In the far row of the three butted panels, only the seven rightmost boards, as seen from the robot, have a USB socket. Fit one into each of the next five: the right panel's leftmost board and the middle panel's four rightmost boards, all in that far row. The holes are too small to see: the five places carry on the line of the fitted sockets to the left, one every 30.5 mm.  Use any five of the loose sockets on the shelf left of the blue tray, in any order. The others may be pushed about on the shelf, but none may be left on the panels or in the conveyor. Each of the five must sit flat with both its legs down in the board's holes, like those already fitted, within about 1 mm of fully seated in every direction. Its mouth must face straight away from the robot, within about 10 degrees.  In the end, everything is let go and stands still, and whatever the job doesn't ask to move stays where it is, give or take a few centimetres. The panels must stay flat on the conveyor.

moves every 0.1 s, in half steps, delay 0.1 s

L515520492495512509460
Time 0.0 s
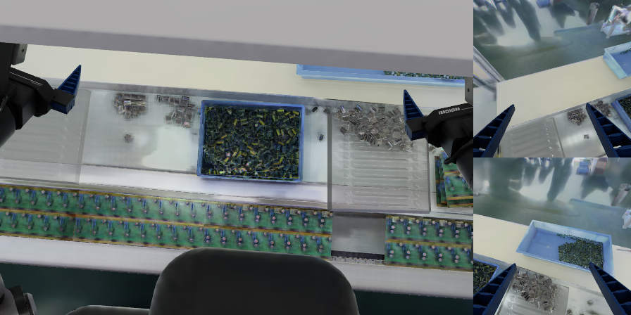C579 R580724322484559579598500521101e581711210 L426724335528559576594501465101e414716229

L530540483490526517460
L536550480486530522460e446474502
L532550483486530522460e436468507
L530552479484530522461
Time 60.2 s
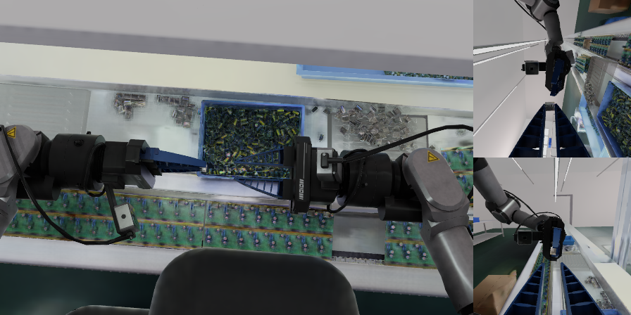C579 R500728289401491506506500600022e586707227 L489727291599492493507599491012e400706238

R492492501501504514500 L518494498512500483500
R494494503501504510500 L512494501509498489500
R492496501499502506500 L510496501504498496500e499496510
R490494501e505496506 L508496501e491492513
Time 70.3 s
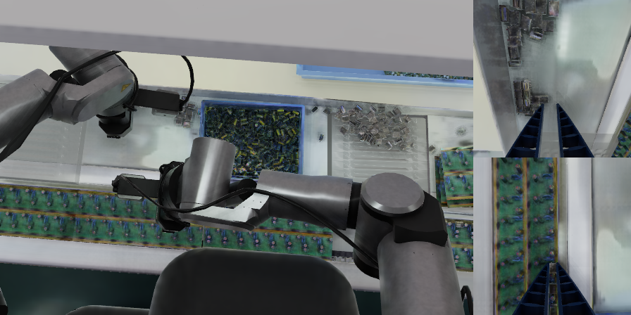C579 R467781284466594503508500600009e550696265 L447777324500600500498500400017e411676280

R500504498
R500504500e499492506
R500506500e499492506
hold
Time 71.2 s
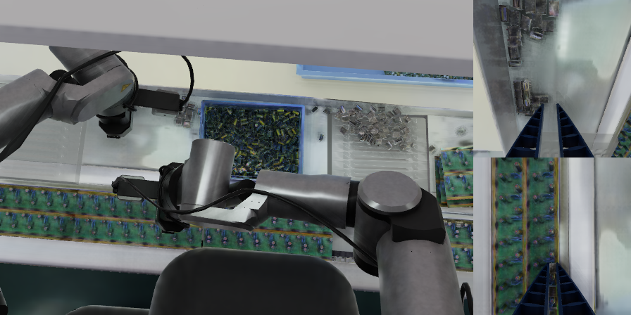C579 R467782284466594503508500600009e550695265 L447777324500600500498500400017e411676280

L498504500500504500500
L498510500500508500500
L498510500
L498510498500504500500
L498510500500506500500
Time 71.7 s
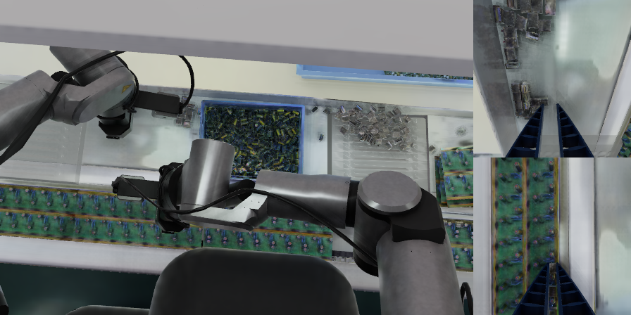C579 R467782284466594503508500600009e550695265 L447778324500600500494500400017e412677280

L498512498500506502500
L500510500
L500510498
L500500500
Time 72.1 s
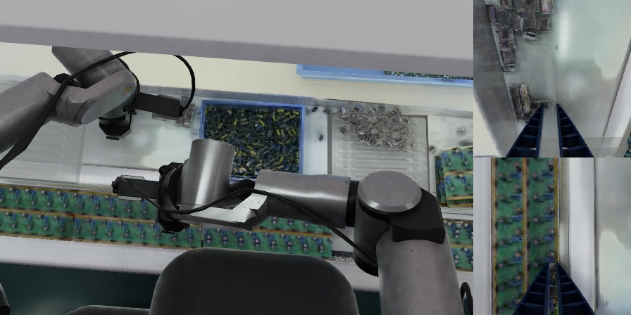C579 R467782284466594503508500600009e550695265 L446780324500600501492501400016e413678280

L500500500
L500500498
hold
L497500494
L497500488
L497500486
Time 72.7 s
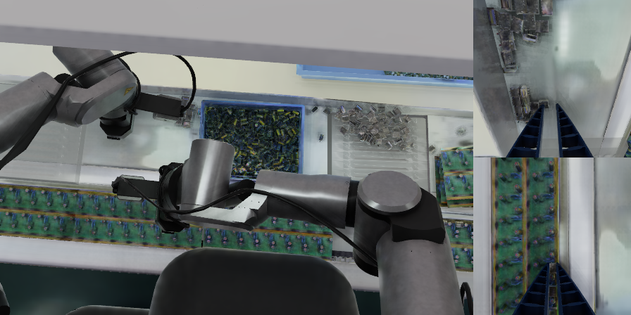C579 R467782284466594503508500600009e550695265 L447779324500600501491501400016e412678280

L497500486
L497494492
L496488496
L497480506
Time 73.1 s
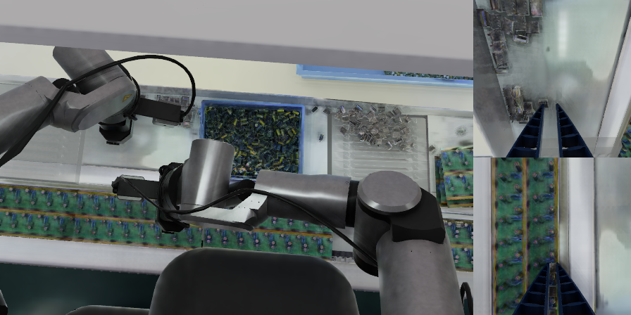C579 R467782284466594503508500600009e550695265 L447779321500600500491500400016e411677279

L499476514
L502478518
L500482518
L499494512
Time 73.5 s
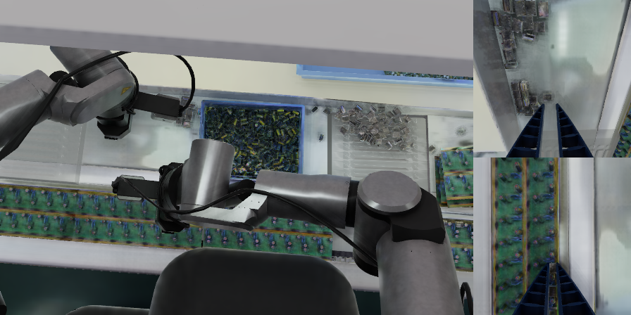C579 R467782284466594503508500600009e550695265 L446775323500600500491500400016e411676280

L501504506
L502508502
L500504500
hold
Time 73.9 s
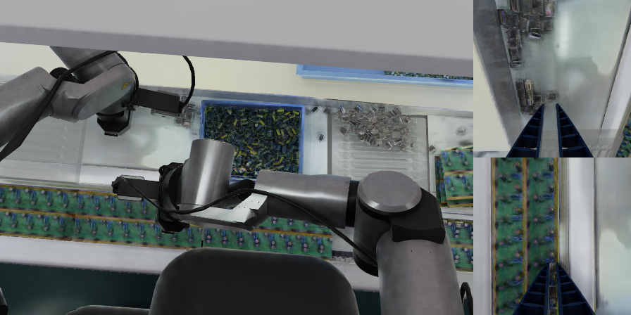C579 R467782284466594503508500600009e550695265 L446776325500600500491500400016e412676280

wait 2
L502504500
L502508498
L502510496500498500500
L500512498
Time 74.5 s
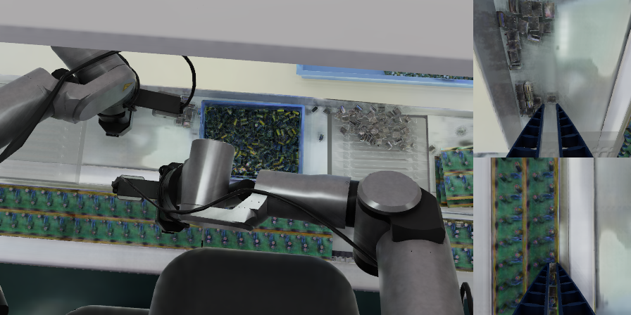C579 R467782284466594503508500600009e550695265 L447777324500600500492500400016e412676280

L500512500
L500512500
L500512498
L500514498
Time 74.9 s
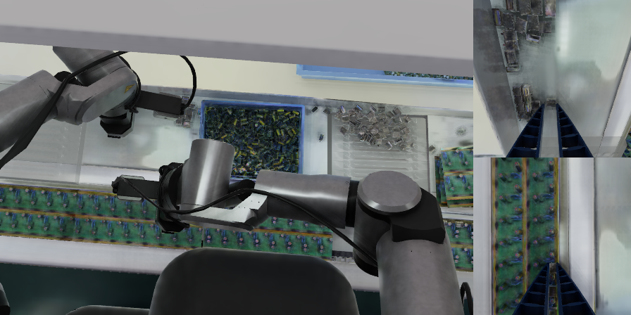C579 R467782284466594503508500600009e550695265 L447779324500600500492500400016e413678280

L498510500
L498506500
L500504500
hold
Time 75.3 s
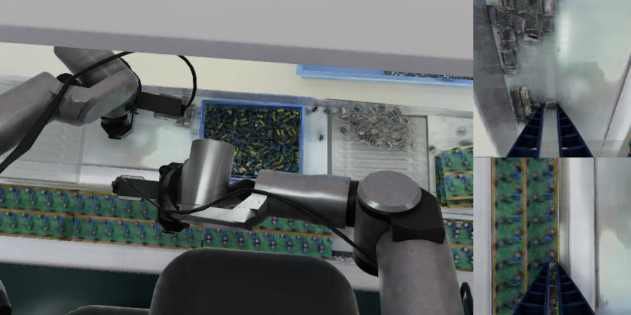C579 R467782284466594503508500600009e550695265 L447781324500600500492500400016e414678280

hold
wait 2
R500500500500500500514 L498500500500500500492
R500500500500500500508 L500500500500500500492
hold
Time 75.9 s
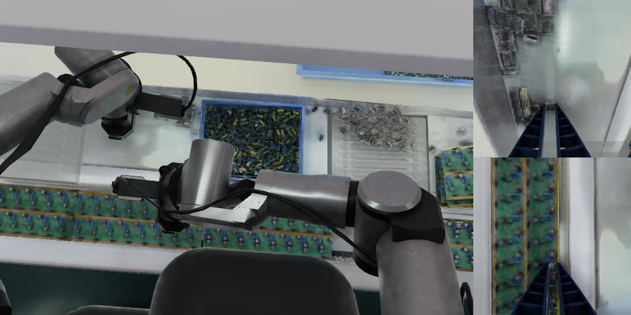C579 R467782284466594502508500600014e550695265 L447781324500600500492500400012e414679280

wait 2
L500500500500500500506
R500486500 L500486500
R500472500 L500472500
R506462499499498512500 L497460510501510486500
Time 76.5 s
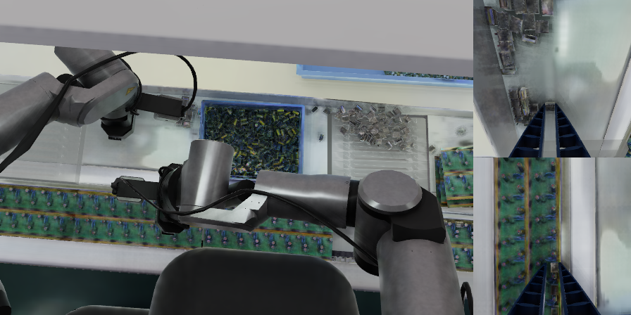C579 R467781283466594502508500600017e551695266 L447780324499600500492500400012e412678280

R514460499496496523500 L496456519501522474500
R526462497494496523506 L490454519503522472500
R526462495494496523506 L499456510501522470500
R526460497497496524500 L504456504503524470500
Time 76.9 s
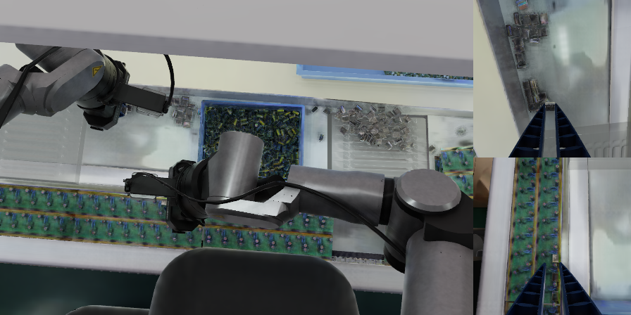C579 R469773282453588498504504600020e562693265 L446771326517599499476503403012e405674277

R530460499497496524500 L504458502505522471500
R532460501494496523500 L508458495507522471500
R532460503494496523500 L511458493507522469500
R533460507497498524500 L515458486507522469500
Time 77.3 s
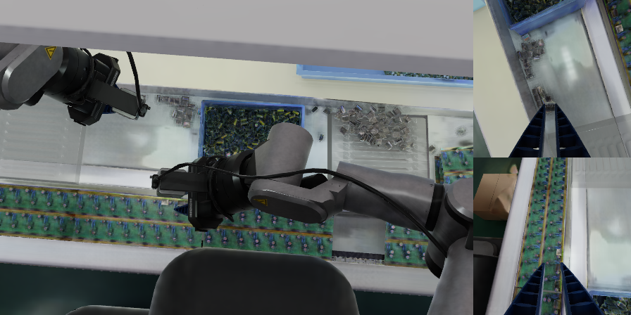C579 R475764281439579493498508600022e576691262 L448762326538592498460514409012e397672272

R535462506497498524500 L516460484509520471500
R535462506494498523500 L520460478511520471500
R535462508494498523500 L522462476511520471500
R537464510494498523500 L523462473513518470500
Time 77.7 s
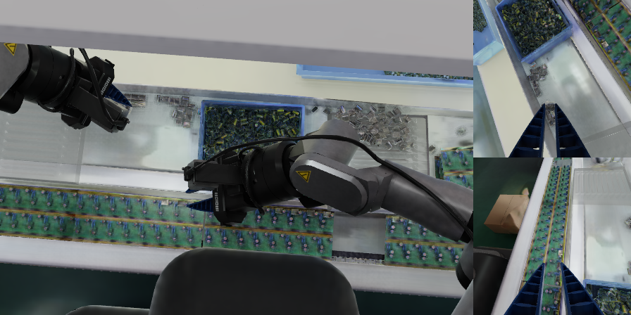C579 R481756282426566488493510599022e586689256 L453754322557582496450530419012e392673267

R537464510494498523500 L527462471515518468500e478522462
R535464510494498523500 L527464469515518468500e484526463
R533464511494498523500 L531466467513518469500
R533466513498504522500 L534466464515516470500
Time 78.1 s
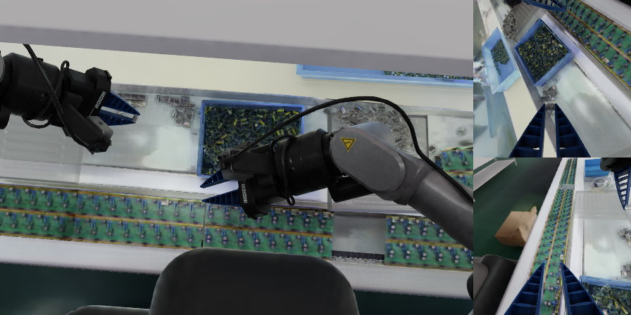C579 R488748283416552483487512598022e590691250 L458746315573568495448550431012e387677260

R531468513502508524500e517520454 L536466464519514470500
R531470509502510522500e515520452 L534468464519514468500
R529468511500512524500 L537470466519512468500
R527470509502510524500 L539472466519512468500
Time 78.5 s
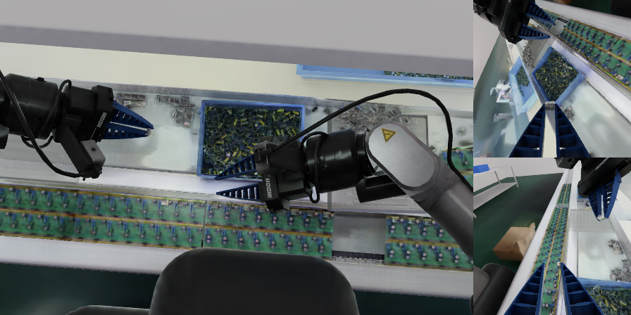C579 R494740285408536487490508599022e593694242 L466740308586550494455570445012e386682253

R527474511502510522500 L538472464519510470500
R521474510502510522500 L539472466521508470500
R517474510502510524500 L539474468523508467500e518550462
R515476509502508524500 L539476470521506468500e527554467
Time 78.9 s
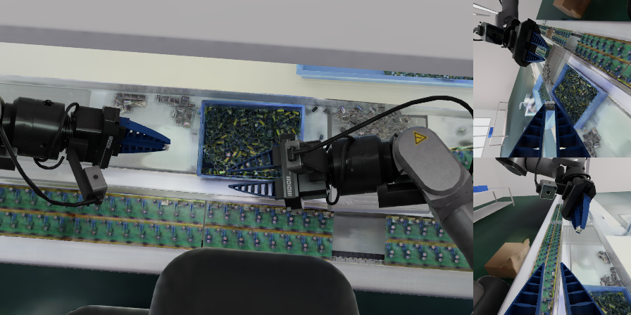C579 R498734287402521494495504600022e594697235 L474734301595531493469587461012e387689246

R513478509502510524500 L538476474521504468500
R507480509502510524500 L538478476523504467500
R505482506502510524500 L538480478523502467500
R501484506502510524500 L536482482521500468500
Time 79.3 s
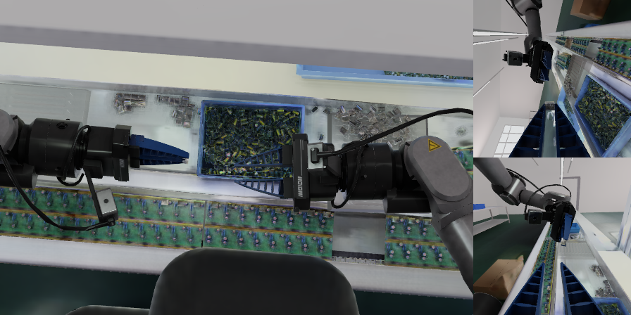C579 R500730289400504500500501600022e591702231 L482730295599509492489597478012e393700241

R499488506502508522500 L533484487519498472500
R498492504501506514500 L519490494512498483500
R494494505501506512500 L516492498510500483500
R492494505501506514500 L518492500514500480500
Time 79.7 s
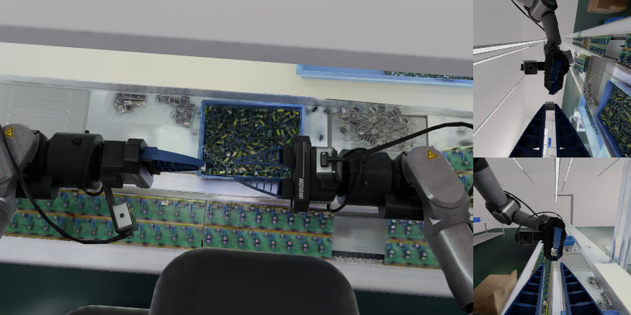C579 R500728289401491505505500600022e587706229 L488728292599493492507599491012e400706238

R492494503501504514500 L520490500512498483500e521510512
R496496502501504510500 L514492501509498487500e507502511
R494496503 L512498497
R492496503 L512496499
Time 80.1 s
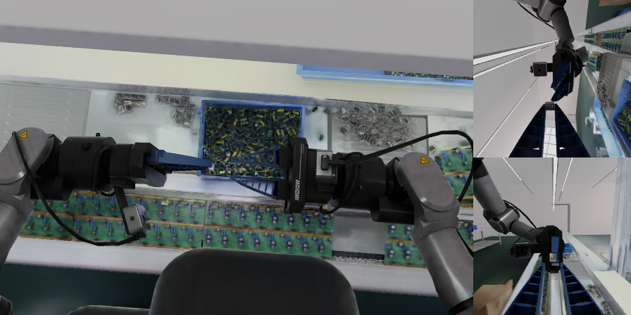C579 R498727290402483508508500600022e583708228 L491727291598483492517599498012e404709240

R490496503 L512494501
R488496501 L512494499
R486496501 L512496499
R492498499 L508498499e493494507
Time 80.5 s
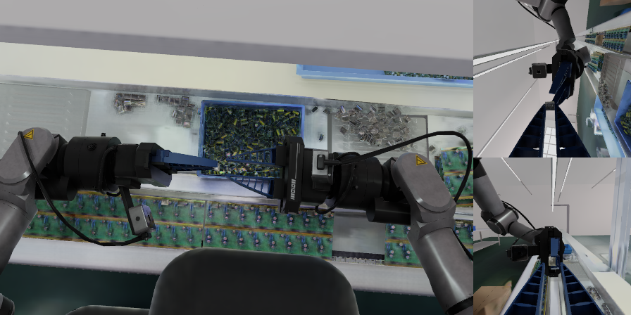C579 R497726290402483508508500600022e583709228 L493726291598482492517598499012e405709240

R496498500e505496506 Le493492507
Re507494505
hold
hold
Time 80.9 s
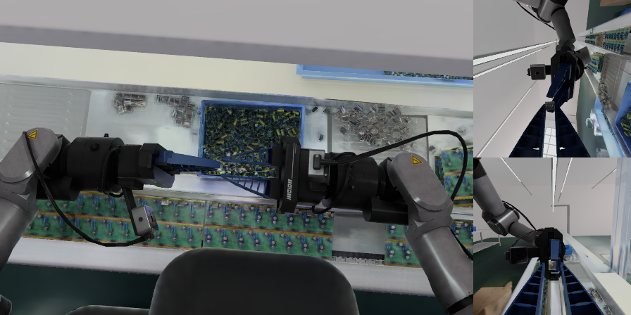C579 R496726290402482508508500600022e583708229 L494726291598482492517598498012e404708241

hold
R498498500
R494498501
R494498499
R492500499
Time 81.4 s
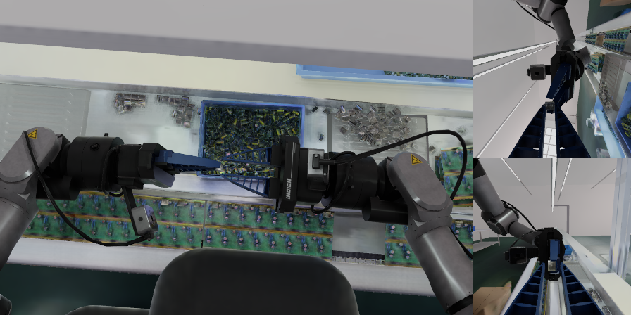C579 R495726290402483508508500600022e583708229 L494726291598482492518598498012e404708241

R494500499500498500479
R496500498500498500479
R498500500498500500492
R498500500498500500493
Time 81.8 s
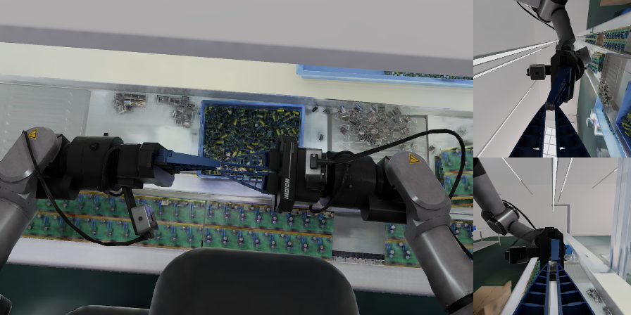C579 R495726290402483508508500600009e583708229 L494726291598482492518598498012e404708241

R498500498500500500493
R498500498500500500493
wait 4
L500500498500500500514
L500500498500500500506
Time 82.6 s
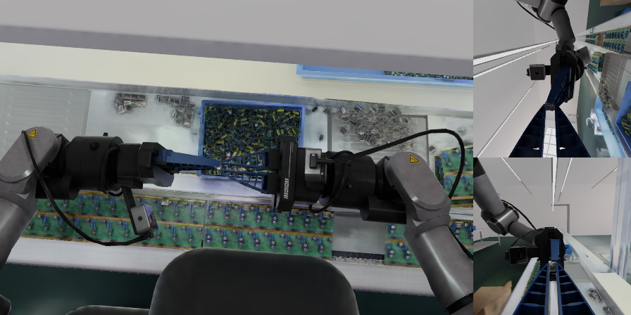C579 R494726290402483508508500600009e583708229 L494726291598482492518598499014e404708241

hold
hold
hold
hold
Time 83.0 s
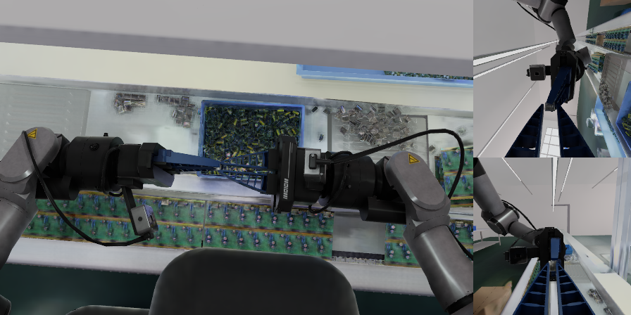C579 R494726290402483508508500600009e583708229 L494726291598482492518598499018e404708241

hold
R512506499499496488493 L484502502
R522510496495490474493 L468506503
R520514496497488468493 L461508508501500510500
R509516493499488468493 L463506510502500520500
R499520490499488468493 L461504510502500522500
